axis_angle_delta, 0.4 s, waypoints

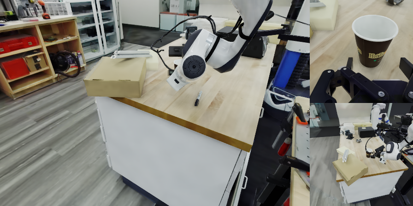R 628 -113 68, 46 -76 -46, -85 -52 0, 87. Camera 280 632 437, 47 -68 -56, -82 -57 0

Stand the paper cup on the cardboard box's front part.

position: 3.2 -5.0 -3.3; rotation: 0.94 -0.20 0.29 0.3; gripper: 8.8
